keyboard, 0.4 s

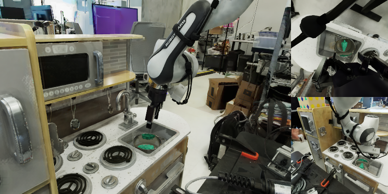R 46 384 715, -10 99 4, -33 0 -94, 88. Camera 467, 2 35 94, 100 -5 0

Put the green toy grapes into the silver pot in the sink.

> x1
